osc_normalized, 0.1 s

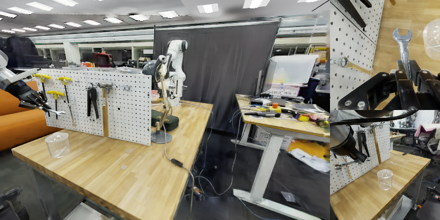R 433 414 218, 47 -48 -74, -87 -38 -31, 14. Camera 151 -462 459, 83 46 -32, 50 -87 4

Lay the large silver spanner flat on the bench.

[-0.017, 0.016, -0.163, -0.103, 0.031, 0.090, 1.00]
